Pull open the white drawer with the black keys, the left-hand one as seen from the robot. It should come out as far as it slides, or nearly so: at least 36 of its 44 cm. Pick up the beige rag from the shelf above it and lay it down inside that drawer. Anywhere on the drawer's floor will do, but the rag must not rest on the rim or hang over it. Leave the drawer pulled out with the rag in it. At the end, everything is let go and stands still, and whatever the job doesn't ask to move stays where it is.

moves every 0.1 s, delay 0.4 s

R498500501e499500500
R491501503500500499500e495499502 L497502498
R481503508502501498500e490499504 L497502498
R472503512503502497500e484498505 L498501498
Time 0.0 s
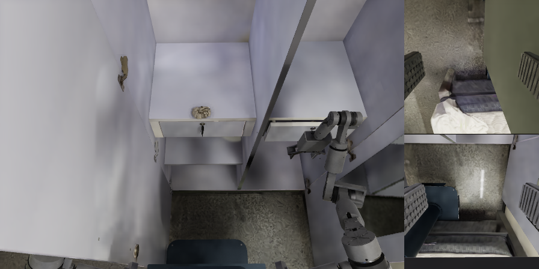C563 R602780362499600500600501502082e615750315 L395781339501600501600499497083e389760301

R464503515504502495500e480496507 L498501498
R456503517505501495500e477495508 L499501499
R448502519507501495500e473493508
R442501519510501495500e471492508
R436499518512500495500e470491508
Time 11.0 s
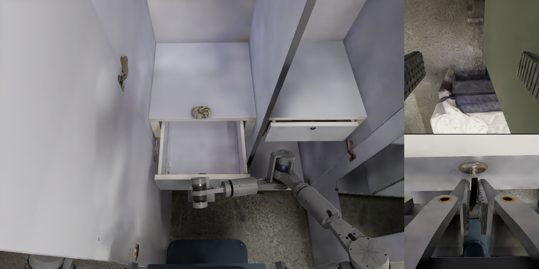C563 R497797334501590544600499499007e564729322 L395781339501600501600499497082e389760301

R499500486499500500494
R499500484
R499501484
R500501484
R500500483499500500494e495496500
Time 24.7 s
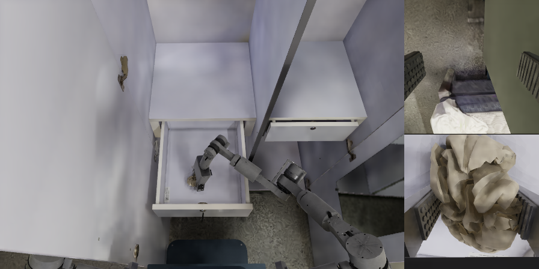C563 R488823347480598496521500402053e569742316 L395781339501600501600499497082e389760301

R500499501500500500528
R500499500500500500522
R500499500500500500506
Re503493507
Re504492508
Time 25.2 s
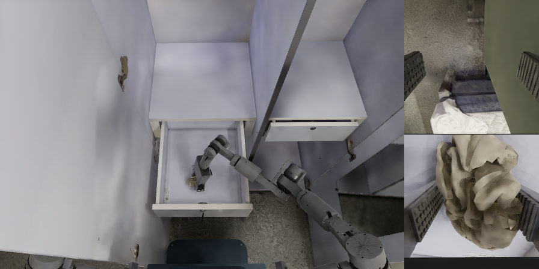C563 R488822347480598496521500402074e569741316 L395781339501600501600499497082e389760301

R504489502
R505480501
R506468501
R506458502
R504451503
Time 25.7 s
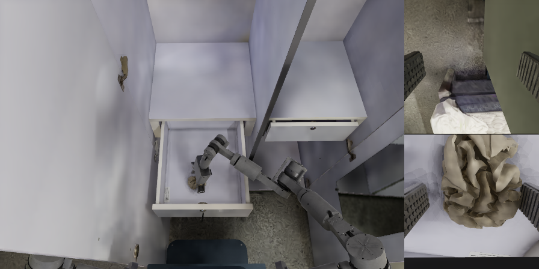C563 R488821347480598496521500402080e570739318 L395781339501600501600499497082e389760301

R504448501e507472520
R502446501e506469520
R504448502
R502457501
R501464500
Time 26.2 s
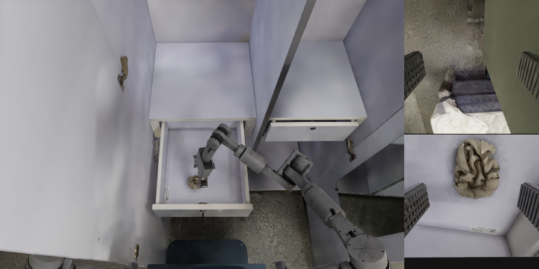C563 R490801348480598496521500402080e573734324 L395781339501600501600499497082e389760301

R500481499
R500495499
hold
R500501498
hold
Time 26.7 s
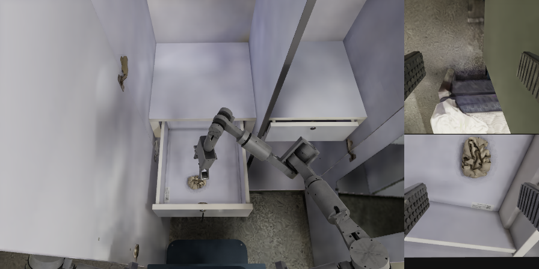C563 R492777349480598497521501402080e573722330 L395781339501600501600499497082e389760301

hold
hold
hold
hold
hold
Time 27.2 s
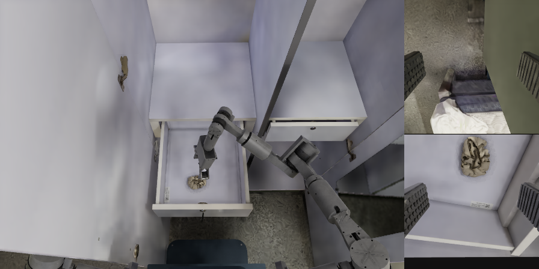C563 R492778348480598496521500402080e573721331 L395781339501600501600499497082e389760301

hold
hold
hold
hold
hold
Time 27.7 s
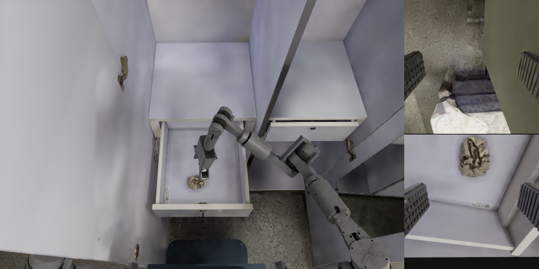C563 R492778348480598496521500402080e574721331 L395781339501600501600499497082e389760301

hold
hold
hold
hold
hold
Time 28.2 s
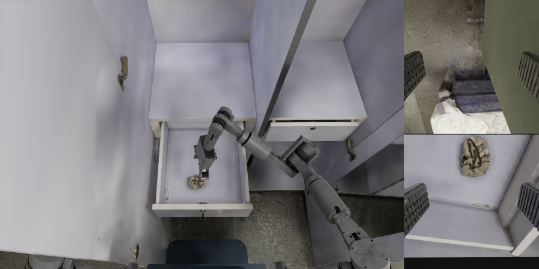C563 R492778348480598496521500402080e574721331 L395781339501600501600499497082e389760301

done
